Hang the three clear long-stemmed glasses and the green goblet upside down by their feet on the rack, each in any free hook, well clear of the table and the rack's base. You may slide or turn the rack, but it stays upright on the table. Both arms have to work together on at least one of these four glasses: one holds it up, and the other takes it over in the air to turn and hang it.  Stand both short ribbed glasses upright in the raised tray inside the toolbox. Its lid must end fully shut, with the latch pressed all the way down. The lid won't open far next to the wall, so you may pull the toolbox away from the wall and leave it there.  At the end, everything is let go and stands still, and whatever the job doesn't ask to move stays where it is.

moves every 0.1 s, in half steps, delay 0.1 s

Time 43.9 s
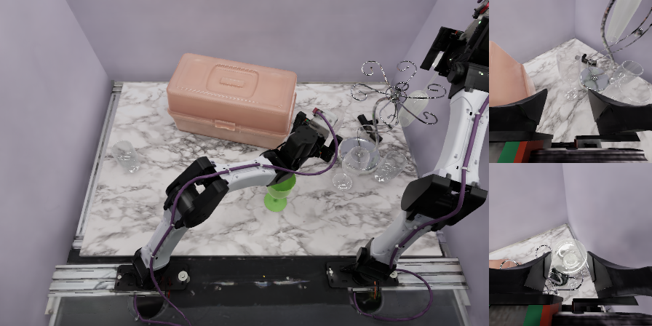C561 R639640407536542583592500460074 L571697391563521574576501435090

hold
R499496497
R501496498
R501496498
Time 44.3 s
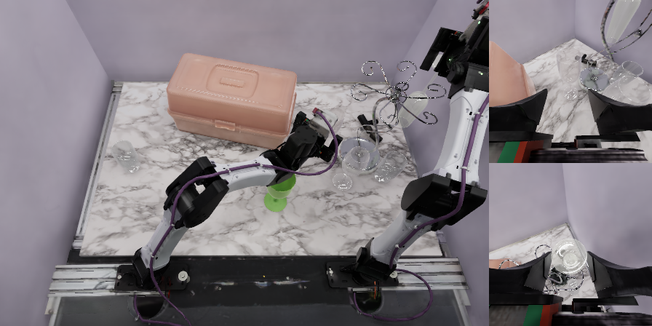C561 R639641407536543583592500460074 L571697391563521574576501435090

R501494498
R501494498
R500494500
R483498495502498501490 L513502511
R467502491502494501490 L525504523
R453504484500492500490 L539508537
R444500478502490501490 L548512547
R448484469507492498490 L547522551
R457476462510494497490 L541526555498500506500
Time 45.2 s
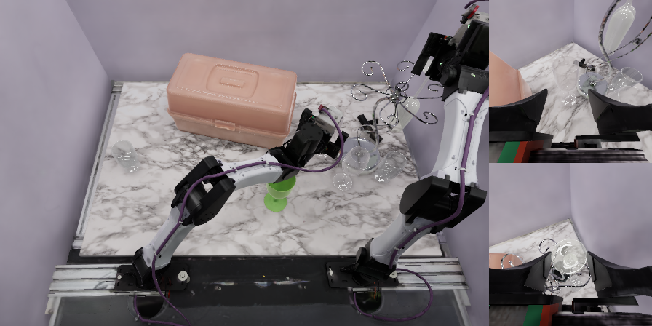C561 R634644406532546583593500464074 L577696394564518574576500435090

R467476457510496497490 L532524551497500507500
R476478458509498499490 L523524546497500507500
R488484459507500498490 L516522536495500507500
R497490458505502498490 L515520532497500507500
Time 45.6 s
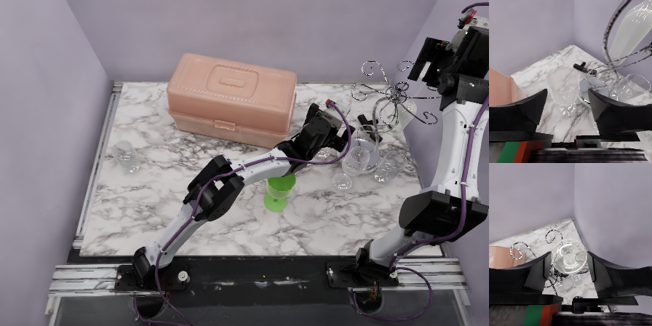C561 R629642400531544584594500465074 L583698401564518574576500435090

R505494459504504500490 L510516523497500507500
R511494461504506500490 L503516519497500507500
R522494466504508500490 L497516512497500507500
R527496470504508500490 L495512513498500506500
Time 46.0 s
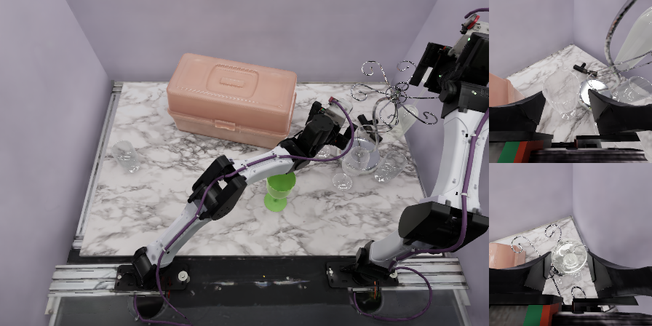C561 R629641395532544584593500464074 L585699403564519574576500435090

R528498477504508500490 L497510514498500506480
R526500482503508499490 L497510514498500506480
R524498488503508499490 L497510512499500504460
R525496491504506500490 L497512507499500504460
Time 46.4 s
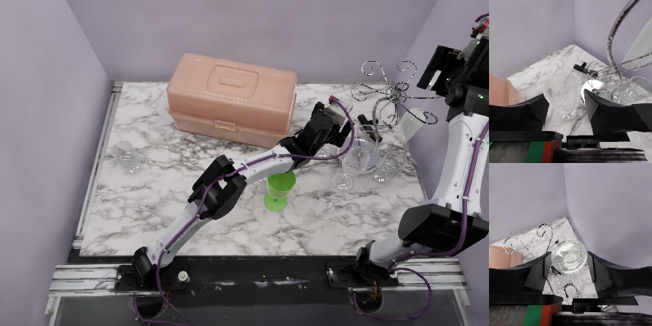C561 R634641392536544582592500460074 L585699404564520574576501435068

R528496494504508500490 L499510502499500502460
R531496497504508500490 L501508498499500502460
R528496505504506500490 L501508498499500502460
R528496511504506500490 L501508498499500502460
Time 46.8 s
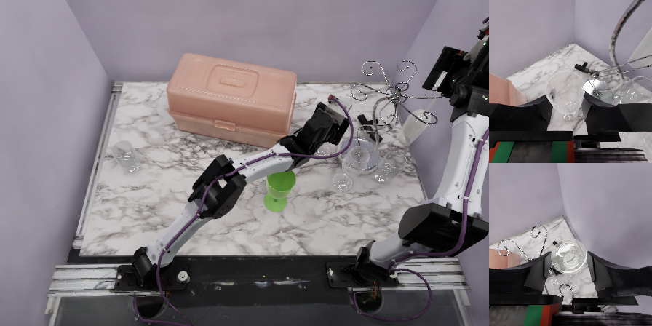C561 R637641391539544581590500457074 L584699404564520574576501435055

R529496520 L501508498
R527494524 L501508498
R517490528 L501506498
R507488531505500498490 L501508498
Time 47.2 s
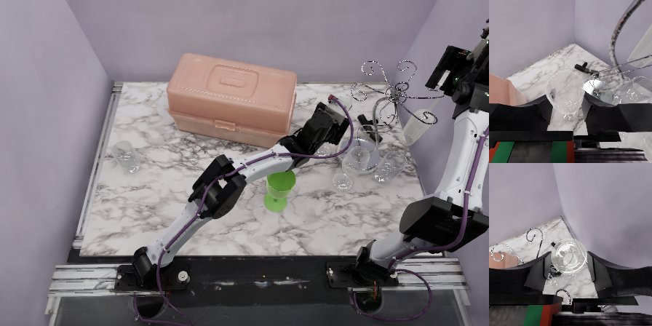C561 R640643393540545580589500455074 L584699404564520574576501435055

R499490530505498498490 L501506498
R493496528505496498490 L501506498
R492512520505496498490 L501506498
R493520517505498498490 L501506498
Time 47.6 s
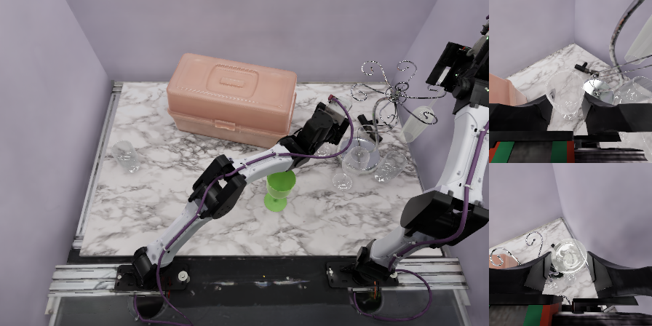C561 R641642396540545580589500455074 L584699405564520574576501435055

R497528514 L501506498
R498522506 L501506498
R495506502507500498490 L501506498
R496498500510500497490 L498506499
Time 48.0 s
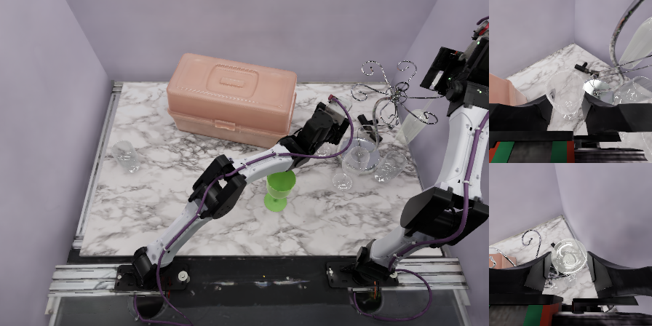C561 R641648398539547579590500456074 L584699405564520574576501435055

R498500499510500497490 L498506499
R498506499508500497490 L498506499
R498508499508500497490 L498506499
R498506499507500498490 L498506499
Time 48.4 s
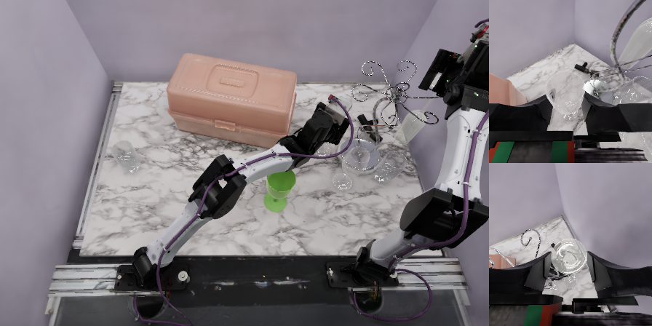C561 R640649398539545580590500456074 L584699405564520574576501435055

R498506499 L498506499
R498506499 L498506499
R498506499 L498506499
R498506499 L498506499
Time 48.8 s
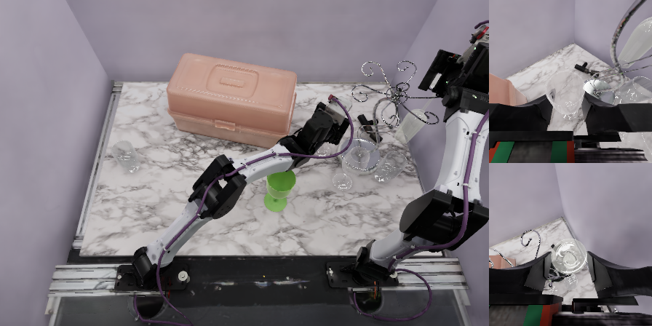C561 R640649398540543581590500456074 L584699405564520574576501435055

R499506497 L501506498
R497506497 L501506498
R499506497 L498506499
R499504497 L498506499
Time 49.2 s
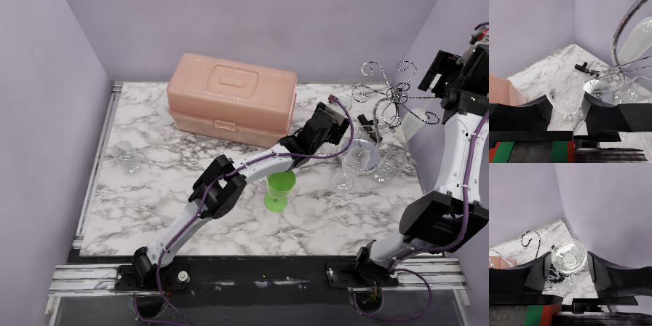C561 R640649398540542582590501456074 L584699405564520574576501435055

R499504497 L498506499
R499504497 L501506498
R499504497 L498506499
R499504497 L498506499
R499504497 L498504499
R499504497 L498506499
L500504500
L498506499
R498502499498500499514 L490486492
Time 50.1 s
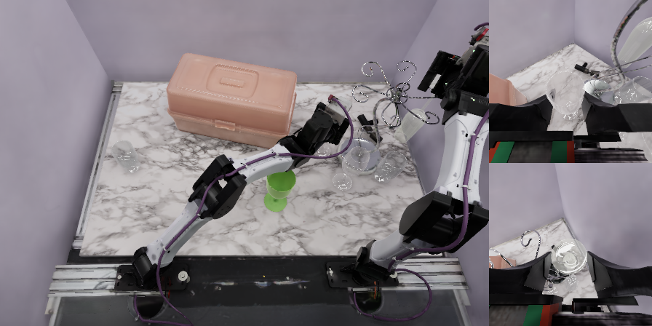C561 R640650398540542582590501456074 L584699405564520574576501435055

R500502500498500499512 L482466486
R500502500498500499511 L470434495497500497490
L461404506495502491490
L454364525494502478490
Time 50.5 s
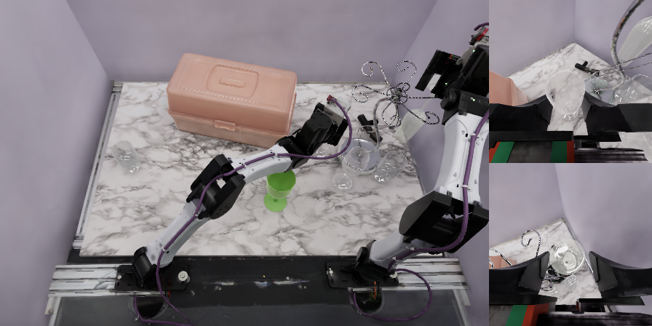C561 R640650398540542582590501456085 L583699403564522574575501434055

L444324545494502465490
L434284558496500451490
L434246560500500440490
R497480497 L433210551505502427490
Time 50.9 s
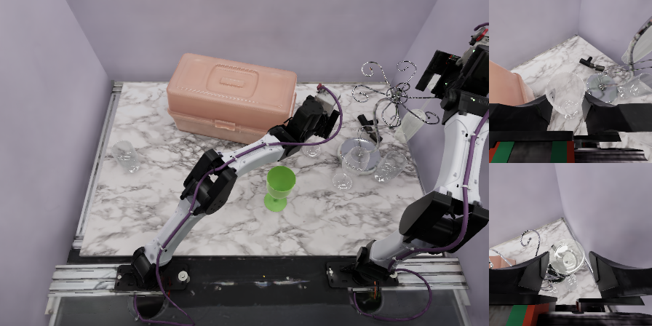C561 R640650398540542581590501456085 L574699409563531571576494435055

R496460494 L435178535509504417490
R481436488503498503500 L428160519512504410490
R467424485507498505500 L412156517513500406490
R434438476509494516500 L383164519511492401490
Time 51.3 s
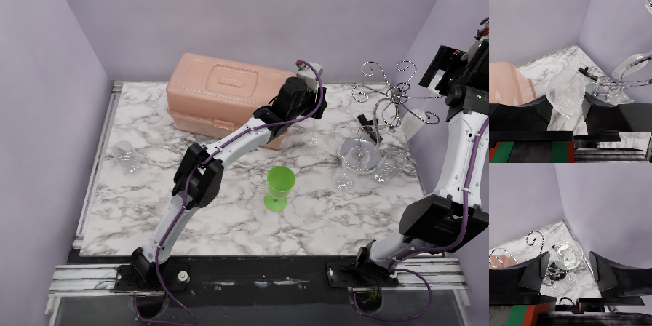C561 R639643396540540582590501456085 L568685415568526568573472437055

R405450467509494525500 L365178516510488399490
R385448455511492532500 L370212487508490398490
R374430444519494533500 L384238463508494398490
R372426437523494535506 L391264444508496398490
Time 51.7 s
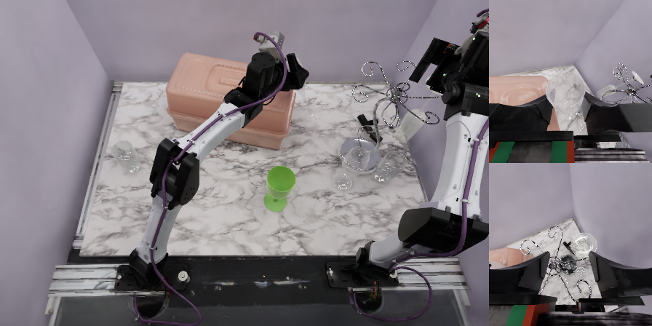C561 R625636393532542585591511461085 L549663423564512576569446451055

R375436436522496537506 L390270435510494397490
R375452440519498540505 L385280427512492397490
R377470445516498541500 L377284424513488396490
R378486450514498542500 L376294417515484396490
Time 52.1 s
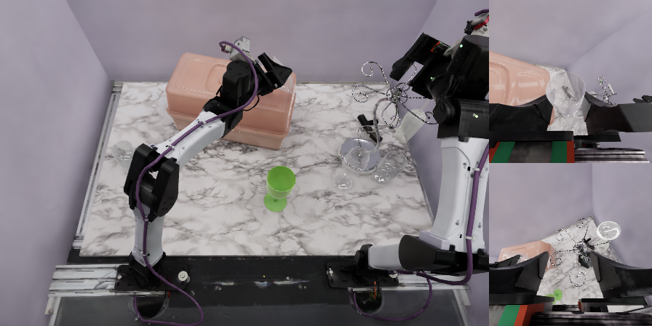C561 R603624383520534592591529470090 L536658417560506580553422466055

R382498451511500543500 L375306412515480396490
R383504452509500542500 L378324407514478398490
R386506457509502542500 L380340406512476399490
R389512461509504542500 L382354402511476401490
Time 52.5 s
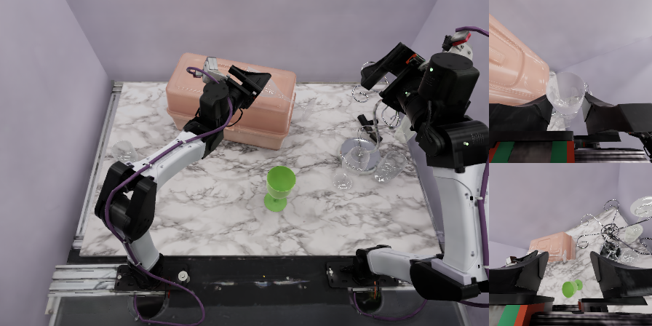C561 R580622373505530595586547480090 L522655407551499586531407481055

R390512463510506545500 L387366400509474400490
R390510468514508546500 L393380394509474400490
R389506470516508547500 L401392390507474400490
R391504472515508549500 L412404386506476402490
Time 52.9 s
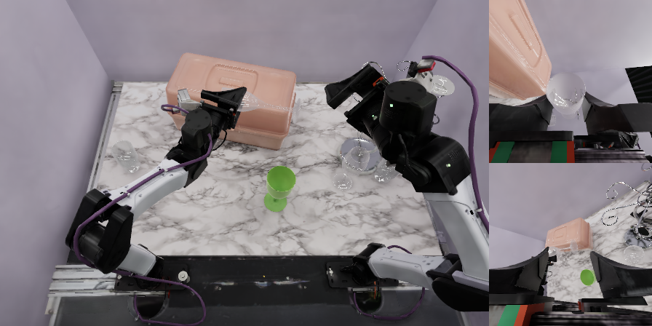C561 R558626363493528596577562488090 L507657394536498593506400496055

R390502474515508549500 L415414389506474403490
R389504476514508551500 L423414407507476410490
R387506477514508551500 L430420425507478421490
R403506485510508545500 L447416455511482438490
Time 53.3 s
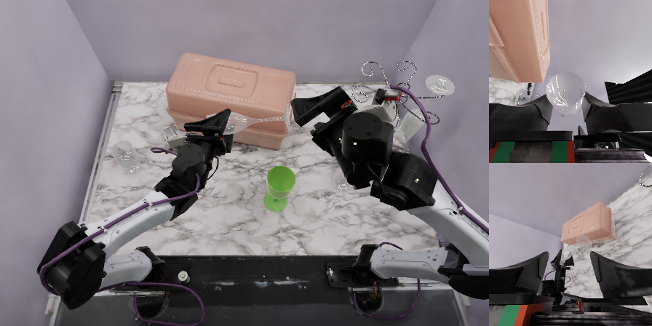C561 R539628355483520596564577495090 L498659379525498597478402503055

R417506493509508538500 L460418476515486452490
R451500504506510528500 L473414487518490460490
R476498508503508519500 L478416489518494464490
R492498510502508512500 L481414488519498467490
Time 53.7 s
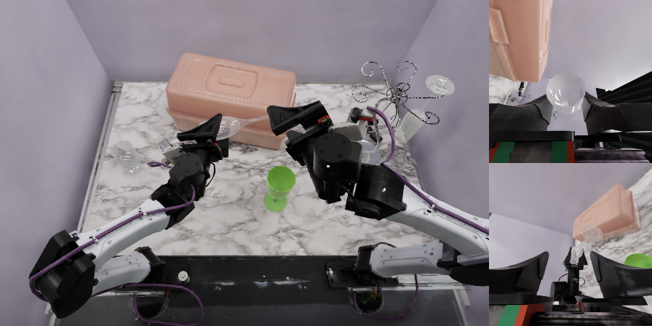C561 R527629353481514597551586498090 L494659376518498598468405503055

R494504509500506504500 L484416487519498469490
R493508508 L485418488520500471490
R493512508 L489422489518500475490
R491512505 L494436493516500481490
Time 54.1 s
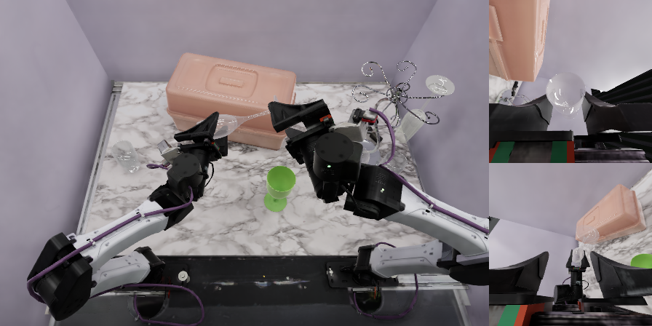C561 R527628353482512598547588498090 L493656376516494599462408501055

R492512503 L497452497513500488490
R497508503 L501466498509500493490
R499504502 L503482499
L503496499
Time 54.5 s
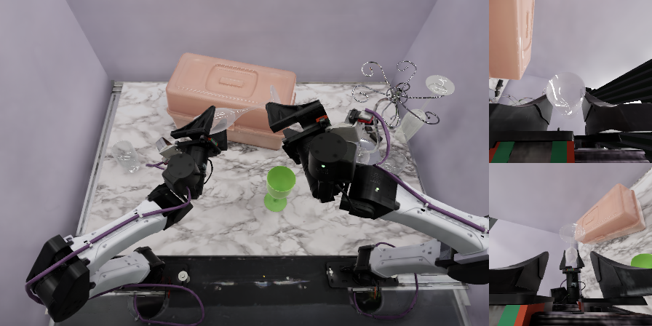C561 R526629354483512598548588497090 L492648375515487598455411495055

L504504501
L502508501
L504508501
L502508501
L502508501
L502508501
L501508503
L501508503
L501508503
L501508503
L501508503
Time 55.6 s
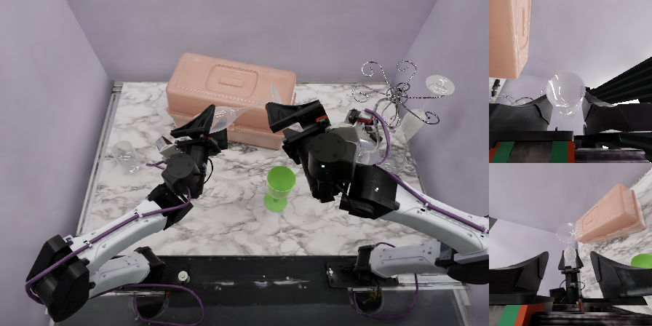C561 R526629354483512598548588497090 L492647375515486598454411494055

L501506503
L499504502
L499504502
hold
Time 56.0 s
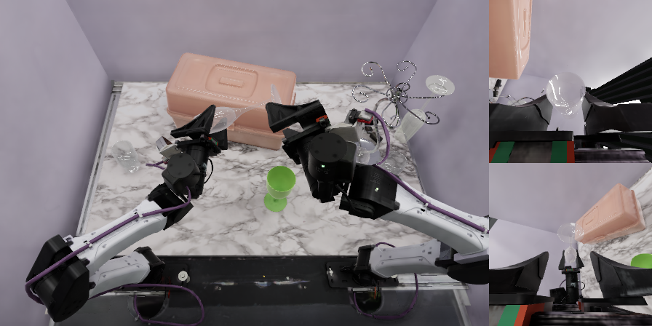C561 R526629354483512598548588497090 L492648375515487598455411495055

hold
hold
R503502519499498502500
R506506539499496504500
R507506554500496506500
